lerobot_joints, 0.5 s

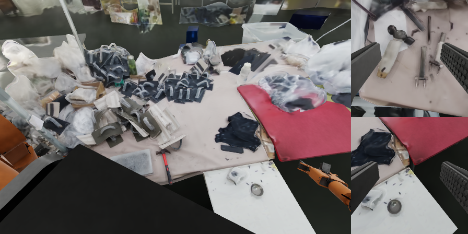R joints 112 -77 -87 -78 17 54 -9, 620 -392 445, 74 1 -67, 2 -100 2, 72. L joints -84 -61 53 -30 -56 24 35, 168 910 170, 32 33 -89, 72 -70 0, 72. Torso joints 360. Base. Head 27 50. Camera 51 26 1194, 58 29 -77, 44 -90 -1
{"right_j1.pos": 112.5, "right_j2.pos": -76.9, "right_j3.pos": -86.9, "right_j4.pos": -77.8, "right_j5.pos": 16.8, "right_j6.pos": 53.8, "right_j7.pos": -8.8, "right_grip.pos": 99, "left_j1.pos": -83.8, "left_j2.pos": -61.2, "left_j3.pos": 52.9, "left_j4.pos": -30.2, "left_j5.pos": -56.0, "left_j6.pos": 24.5, "left_j7.pos": 34.8, "left_grip.pos": 99, "t1.pos": 360.0, "forward.pos": 0.0, "left.pos": 0.0, "turn_left.pos": 0.0, "pan.pos": 26.8, "tilt.pos": 50.3}

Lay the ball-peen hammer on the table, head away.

{"right_j1.pos": 112.5, "right_j2.pos": -76.9, "right_j3.pos": -86.9, "right_j4.pos": -77.8, "right_j5.pos": 16.8, "right_j6.pos": 53.8, "right_j7.pos": -8.8, "right_grip.pos": 99, "left_j1.pos": -84.0, "left_j2.pos": -60.4, "left_j3.pos": 51.1, "left_j4.pos": -27.9, "left_j5.pos": -57.5, "left_j6.pos": 23.7, "left_j7.pos": 35.6, "left_grip.pos": 99, "t1.pos": 360.0, "forward.pos": -0.1, "left.pos": 0.1, "turn_left.pos": 0.0, "pan.pos": 26.8, "tilt.pos": 50.3}
